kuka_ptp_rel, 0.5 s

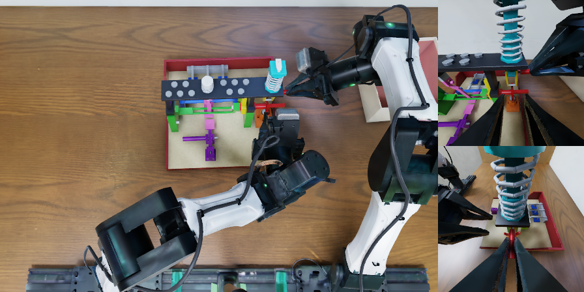R joints -3 123 107 -83 -57 -101, 398 -135 182, -4 84 -54, 100 5 1, 9. L joints -64 111 65 14 -61 -28, 340 -94 165, 97 3 -25, 3 -100 -1, 31. Camera 24 27 900, 32 0 -95, 0 -100 0

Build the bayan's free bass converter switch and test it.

R: PTP_REL {A1 1.30, A2 -0.97, A3 -1.60, A4 2.04, A5 -0.54, A6 2.49}
R: GRIP(3.7)
L: PTP_REL {A1 -0.06, A2 0.02, A3 0.12, A4 -0.11, A5 -0.04, A6 -0.06}
L: GRIP(31.2)
